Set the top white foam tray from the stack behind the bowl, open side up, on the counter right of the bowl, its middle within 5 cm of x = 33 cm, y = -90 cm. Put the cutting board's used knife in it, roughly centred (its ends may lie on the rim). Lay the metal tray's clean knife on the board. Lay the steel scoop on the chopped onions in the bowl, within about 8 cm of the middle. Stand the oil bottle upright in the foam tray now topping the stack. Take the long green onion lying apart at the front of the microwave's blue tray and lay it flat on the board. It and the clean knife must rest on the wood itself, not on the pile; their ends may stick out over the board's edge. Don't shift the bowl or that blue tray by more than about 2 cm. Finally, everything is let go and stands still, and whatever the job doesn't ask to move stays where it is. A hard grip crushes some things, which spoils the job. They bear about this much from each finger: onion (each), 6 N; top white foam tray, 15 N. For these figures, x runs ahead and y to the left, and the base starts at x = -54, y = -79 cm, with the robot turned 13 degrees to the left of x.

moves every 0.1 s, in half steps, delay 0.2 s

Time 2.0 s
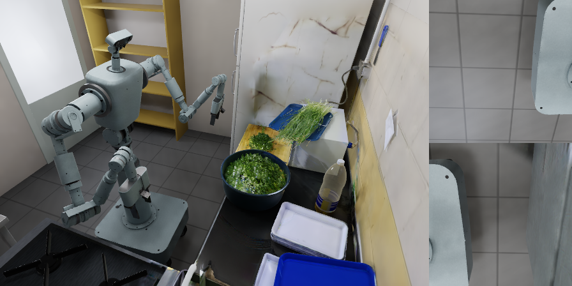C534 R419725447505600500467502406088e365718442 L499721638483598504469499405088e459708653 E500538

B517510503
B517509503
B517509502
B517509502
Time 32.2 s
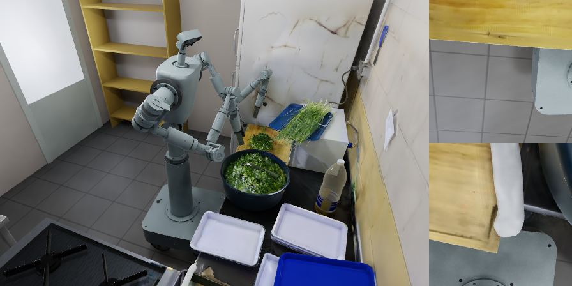C534 R541717574532594489486493401088e491700522 L573721662483598503475499403088e531708675 E483549

R499506517
R499502505
hold
hold
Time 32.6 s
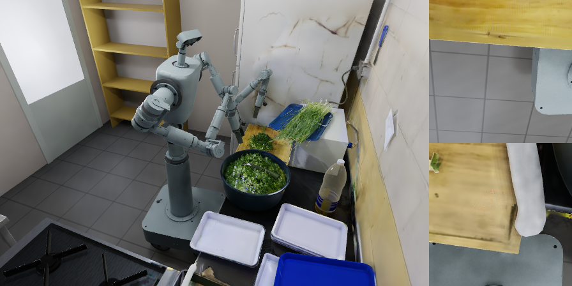C534 R541719579533593485481491402088e490699527 L573721662483598503475499403088e531708675 E483549

R494518497499498498500
R488536495498498497500
R478568490494496494500
R474592488492492491500
R479600484491494493500
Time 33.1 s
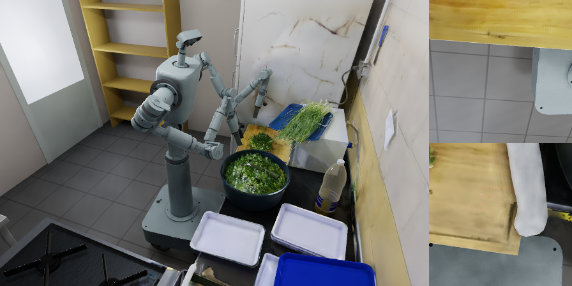C534 R539724579535592484482490402088e487703524 L573721662483598503475499403088e531708675 E483549

R487596482492496495500
R498574485e458534476
R506558487e466526485
R508540490
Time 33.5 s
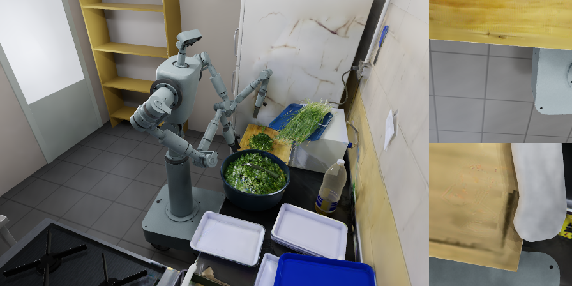C534 R536743576541589482486486402088e479711517 L573721662483598503475499403088e531708675 E483549

R508530490
R508516505501508502463
R505508516502516503463
R504502523504518502478e488492547
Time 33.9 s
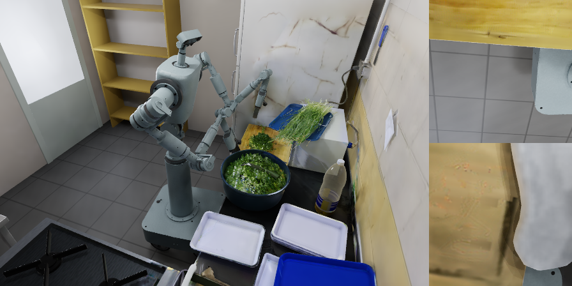C534 R538751574541589481484486402080e475714516 L573721662483598503475499403088e531708675 E483549

R504502526504520502495e490490546
R500504523504516502500
R500502516504512502500
R514500496504506502500
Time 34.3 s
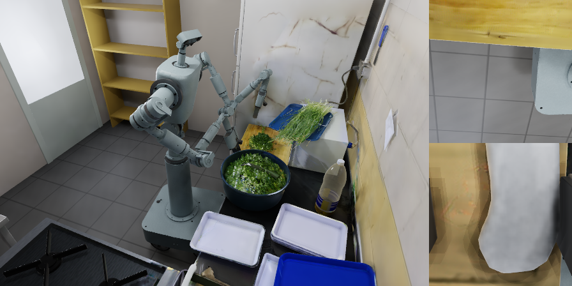C534 R539752578536590477472487405052e474713523 L573721662483598503475499403088e531708675 E483549

R524502481505500504500
R523502477505498504500
R521502481505500504500
R513502487503500501460e517496481
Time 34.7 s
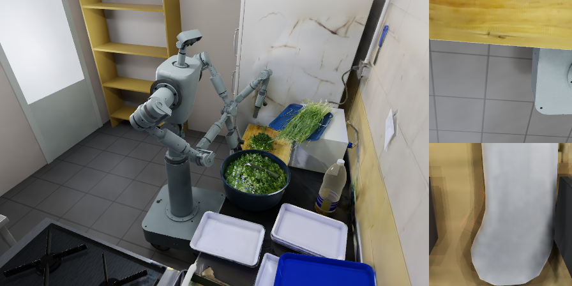C534 R541753579533592480469490405051e474712524 L573721662483598503475499403088e531708675 E483549

R504500495500500500460e513496487
R501500497498500501466
R500500500500500500471
R500500500500500500471
